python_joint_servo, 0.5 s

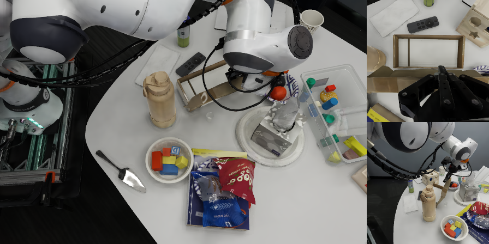R joints -21 41 21 -83 10 110 57, 667 37 174, -18 43 -89, 91 41 0, 0. Camera 468 -476 909, 3 43 -90, 100 -6 0
arm.servo_j([-0.369, 0.724, 0.369, -1.446, 0.175, 1.919, 1.001])
arm.gripper.move(0.000)

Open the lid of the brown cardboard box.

arm.servo_j([-0.315, 0.625, 0.360, -1.594, 0.149, 2.029, 1.069])
